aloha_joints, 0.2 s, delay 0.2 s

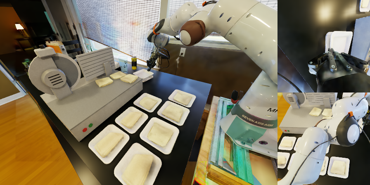R joints -15 64 -29 -60 54 101 -39, 676 -289 64, 10 46 -88, 19 86 47, 7. Camera 198 494 473, 50 -63 -59, -80 -60 -4
[-0.265, 1.111, -0.510, -1.048, 0.935, 1.760, -0.675, 0.08]

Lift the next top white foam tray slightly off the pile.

[-0.210, 1.019, -0.522, -1.234, 0.977, 1.866, -0.627, 0.08]
